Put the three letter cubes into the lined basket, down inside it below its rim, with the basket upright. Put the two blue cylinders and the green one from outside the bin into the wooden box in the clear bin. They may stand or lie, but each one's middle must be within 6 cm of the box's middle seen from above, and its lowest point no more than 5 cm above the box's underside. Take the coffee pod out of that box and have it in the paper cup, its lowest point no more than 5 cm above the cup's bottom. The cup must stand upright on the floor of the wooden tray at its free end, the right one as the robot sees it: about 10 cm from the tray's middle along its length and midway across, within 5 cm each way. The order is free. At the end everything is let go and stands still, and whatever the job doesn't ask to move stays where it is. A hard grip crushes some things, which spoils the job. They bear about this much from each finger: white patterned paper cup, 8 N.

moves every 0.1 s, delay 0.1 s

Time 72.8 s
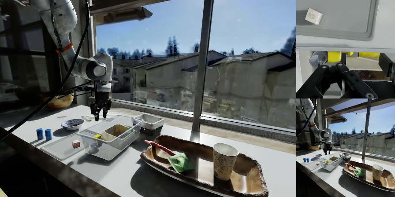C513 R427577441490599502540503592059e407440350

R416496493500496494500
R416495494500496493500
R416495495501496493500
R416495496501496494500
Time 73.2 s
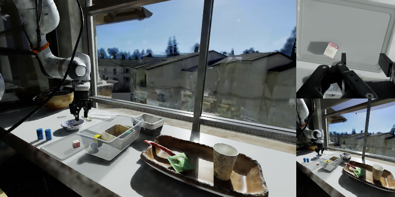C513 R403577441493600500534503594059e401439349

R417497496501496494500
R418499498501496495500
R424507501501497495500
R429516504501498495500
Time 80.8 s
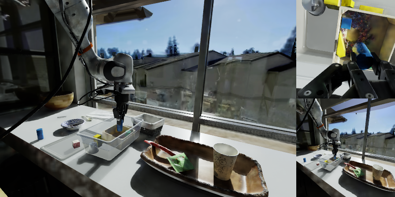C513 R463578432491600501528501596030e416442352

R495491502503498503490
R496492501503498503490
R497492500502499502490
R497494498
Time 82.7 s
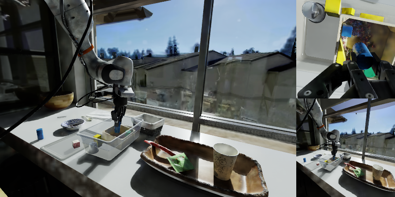C513 R459584432487599504527500596030e417443354

R505536507
R506524508
R507515509502499498490
R507510509502499498490
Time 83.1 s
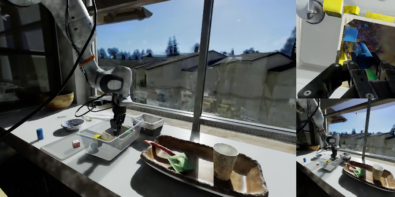C513 R458592431487599503527501596030e418447358

R507508509502499498490
R507508508
R507508508502500498517
R507508508502500498517
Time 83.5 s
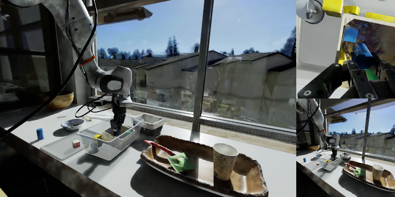C513 R458592431487599503526501596030e418447359

R507508508502500498517
R506509507502499498511
R505508506
R504507505
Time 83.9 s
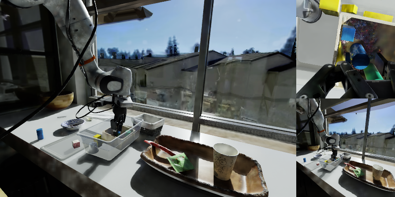C513 R459593432488599504526499596047e418447359

R503504504
R502501503
hold
hold
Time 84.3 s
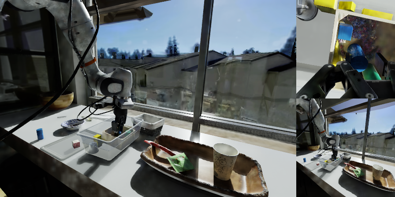C513 R460595434489599505526498597047e419449361

R499498499
R499499499
R498486496
R498474494
R486454494
R473437492
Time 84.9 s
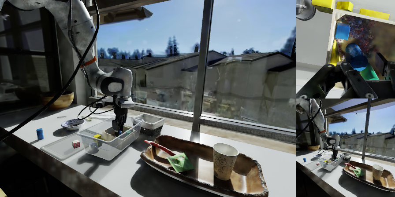C513 R460593435489599506526497597047e418448359

R447440491497501499512
R425449490496502499512
R410468491496502498510
R405485492496502497500
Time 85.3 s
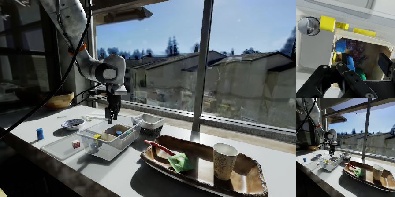C513 R448578438489599507525496597058e413441351

R406495492496502496500
R410499494496502495500
R412500495497503495500
R414499497498503495500
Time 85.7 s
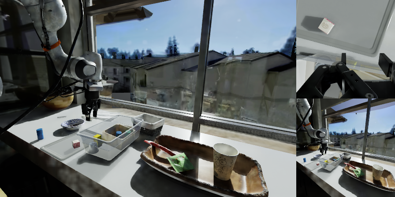C513 R419576439490599503524499597059e405437347

R415498498499503495500
R416498498499503494500
R416498499499503494500
R416499501499503494500
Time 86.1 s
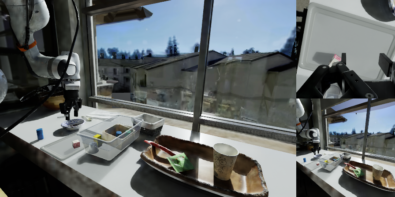C513 R391576440493600502524500597059e398437347

R416501505499503495500
R417504507498503495500
R422514508498503494500
R428522508497503494500
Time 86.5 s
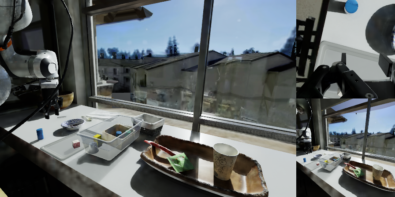C513 R364575441495600502524499597059e391439348

R445533507497503494500
R461541507497502495500
R481540506498502495500
R494535506499502496500
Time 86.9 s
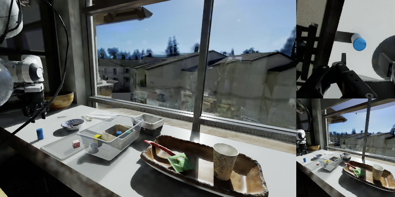C513 R346583441497600500524501597059e383444355

R500523506501503496500
R502512505501502497500
R502504504501502497500
R502500503501502497500
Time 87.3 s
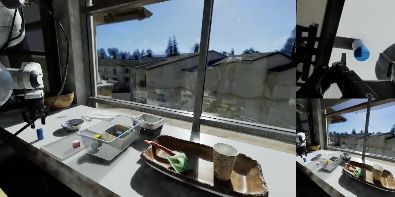C513 R344590442497600499524502597059e381448360

R503499502501502497500
R503500501501502497500
R503501500501502497500
R502501500
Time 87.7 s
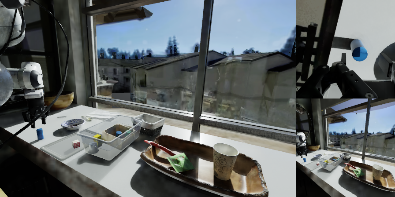C513 R345590443499600499525501597059e380448360

hold
hold
hold
hold
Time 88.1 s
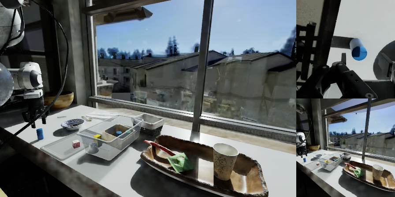C513 R345590443500600500526500596059e380449360

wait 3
R499508500
R498517501
R497523501
R497526503
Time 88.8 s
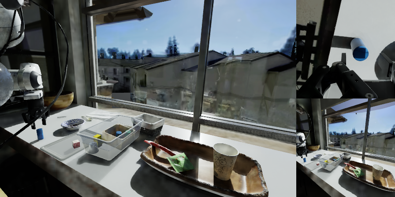C513 R345592442501600499526500596059e379449361

R497522503
R498516504
R498509504
R498504503
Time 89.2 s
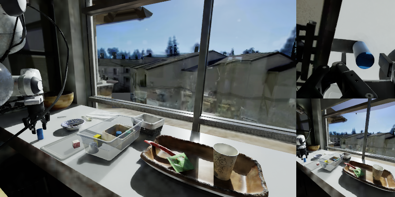C513 R345599442501600499526501597059e378453364

R498501503
R498500502
R498500502501500501460
R499500502501500501460
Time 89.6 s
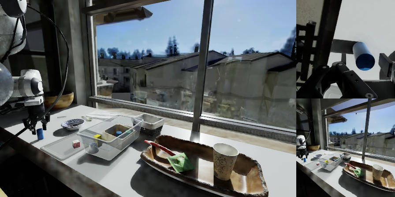C513 R345599442501600499526501597057e378453364

R499500502501500501460
R499500502501500501460
R499500501500500501463
R499501500500500500471
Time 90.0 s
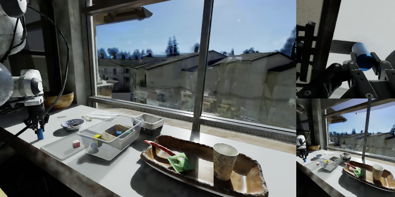C513 R345599442500600500526500597030e378453364

R500501500500500500471
R500501500500500500471
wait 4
R501488498
R502476496
R514455496
R525436495
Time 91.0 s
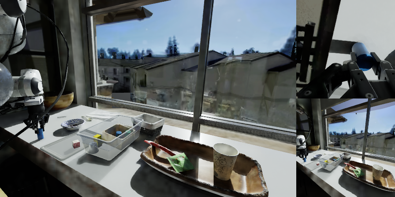C513 R344598443500600500526500596030e378452363

R549430491499502501490
R567432487499502502490
R583447483498503503490
R590461481498503503490
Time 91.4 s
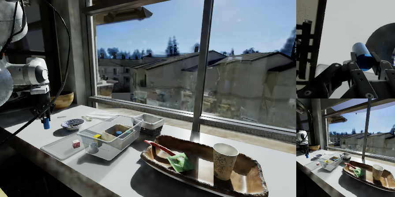C513 R356582446500600503530497595030e384445356

R590471480498504504490
R587476480498504505490
R584478481498504505490
R583477483498504506490
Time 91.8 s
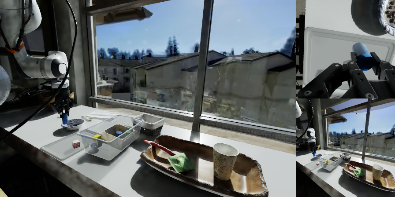C513 R385575445499600503536498593030e394439349

R581477484499505506490
R580476485499505506490
R579476486499505506490
R578476487499504506490
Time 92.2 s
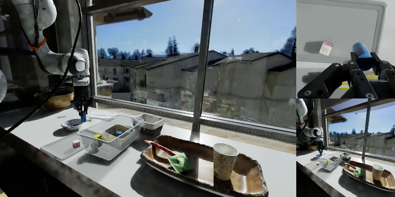C513 R415571444496600504544498590030e402437346

R578477490500504506490
R578477494500503506490
R575485497500502506490
R572493501499502506490
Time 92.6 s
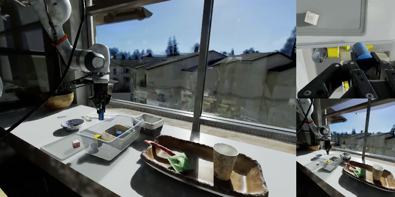C513 R438566442494600505549499587030e408437345

R555511504499500505490
R539526506499499504490
R518532506498498504490
R505531506499498503490
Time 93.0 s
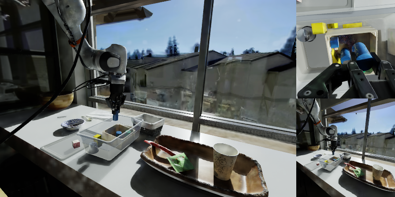C513 R457570441491600505552501586030e413440350

R499519507500498503490
R498507507501498502490
R497499506502498503490
R497494506502498503490
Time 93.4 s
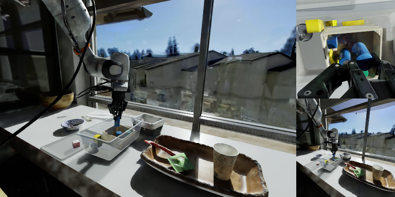C513 R458576441491600503552502585030e414443355

R497494505502498503490
R496495503502498503490
R497496502501498502490
R497497500
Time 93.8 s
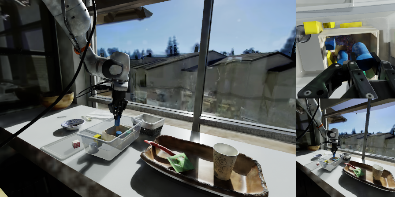C513 R457575443490599505551501586030e414443355

R498497499
R498498498
R498498497
R498498497
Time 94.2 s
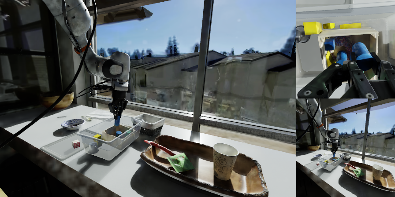C513 R457575443490599505550501587030e414443355

R498498498
R499498499
R499498499
hold
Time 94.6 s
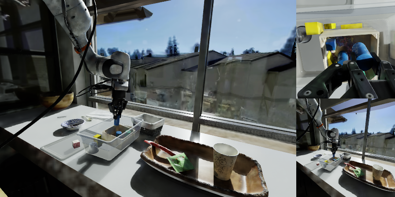C513 R457575443489599505550502587030e414443355

hold
hold
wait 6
R500513501
R499524503
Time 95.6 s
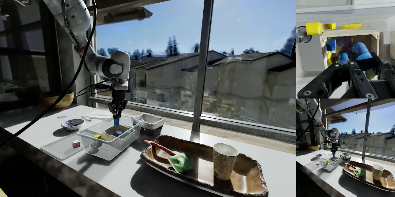C513 R457574443489599504550502587030e414443355

R498538505
R498550508
R500551508
R502547508
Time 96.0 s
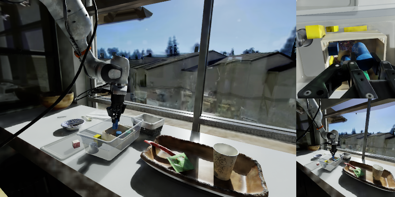C513 R454582442488599503550503586030e414445358

R504534508
R506523509
R506513509
R506508510
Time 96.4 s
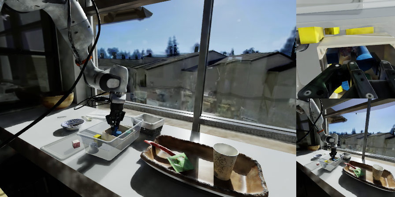C513 R453592441488599502550504586030e415450363

R506506510
R506506509
R506506509502499499517
R506507509502499499517
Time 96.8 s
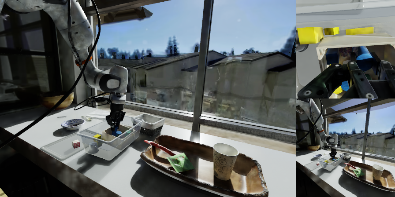C513 R453592442488599503550504586030e415450363

R505506508502500499517
R504506506501500500510
R502504503
R501502501
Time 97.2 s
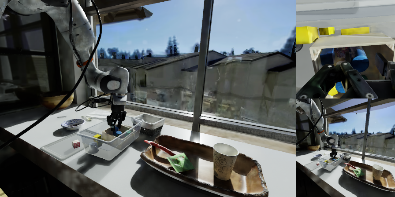C513 R455593443489599504550502586047e416451364

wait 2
R499498499
R499498499
R499498499
R499498499
R499486496
R499474493
R491456489500497500500
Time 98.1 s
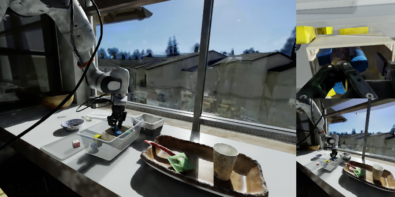C513 R455593445489599505550501587047e416450363

R484442483500493500500
R474443475499479499512
R465450470500467498512
R461464468500458497511
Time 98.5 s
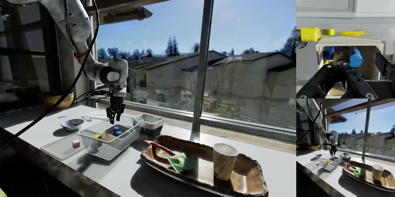C513 R452580444488599506540499591053e414445357

R459476469500454497500
R462486471500452497500
R465490474500451497500
R468493475500451497500
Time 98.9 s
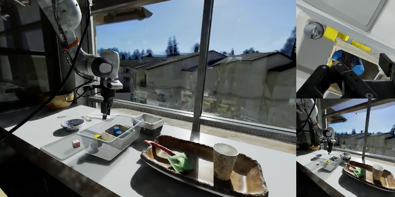C513 R441573440488599503496496600059e411439348

R470493476500450497500
R470493476500450496500
R471493477501450496500
R471494477501451496500
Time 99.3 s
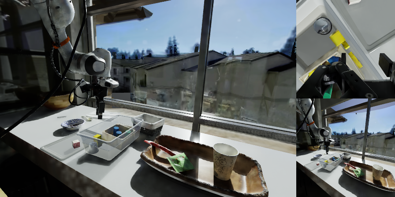C513 R432572437489599500449494586059e409437345

R472494477501451497500
R473496478501451496500
R474497479502450496500
R474500479502450496500
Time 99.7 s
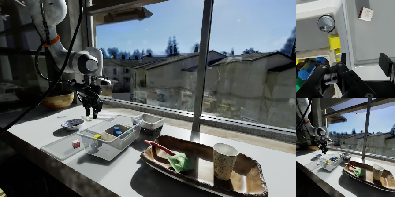C513 R423571433491600498414494551059e407435342

R474502480503451496500
R474507481504451496500
R474511482504451496500
R476518483504450496500
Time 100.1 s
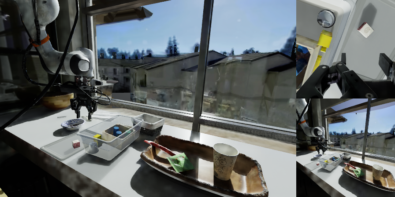C513 R415573430494600497400494504059e405434340

R478523484504450496500
R482532486504450496500
R485541488504450496500
R490549491503464496500
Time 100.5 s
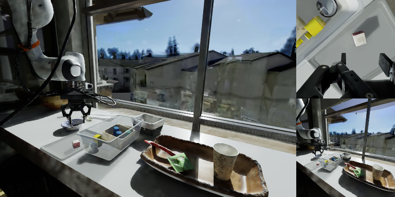C513 R408579426497600499410497456059e404435341

R494554494501477497500
R497547497501488498500
R499539499500493498500
R500524501501496498500
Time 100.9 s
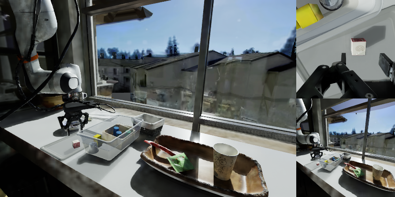C513 R405594423498600499424498436059e405439350

R502513503501497498500
R503505504
R503501504
R503500503
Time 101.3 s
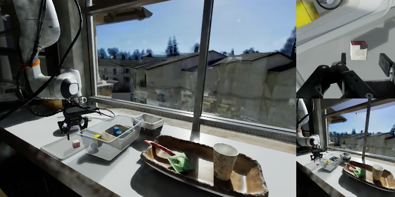C513 R405597423498600499424498435059e405441353

R503501502
R503501501
R501502500
R500502500
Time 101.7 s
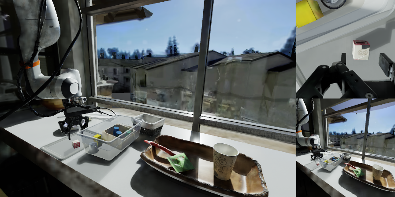C513 R406597424500600500426500433059e405441353

hold
hold
hold
hold
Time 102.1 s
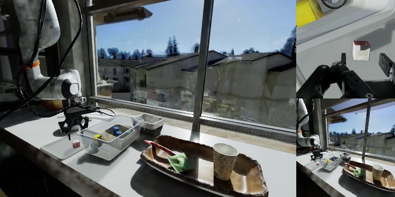C513 R406597424500600500426500433059e405441354

hold
hold
hold
R501507500500501500500
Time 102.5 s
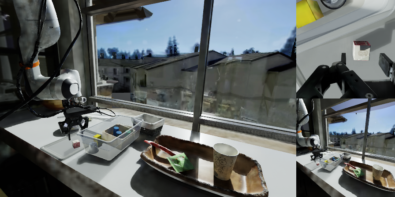C513 R406597424500600500425500434059e405441354

R502514500500502500500
R502519500
R501523500
R500519501
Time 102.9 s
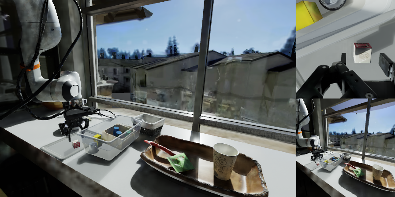C513 R406600424500600500424500435059e405443356

R500515501
R500509502
R501505502
R501503501
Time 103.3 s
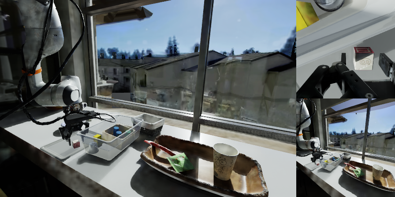C513 R406604423500600500424500435059e406445359

hold
R500501501500500500460
R500501501500500500460
R500500501500500500460
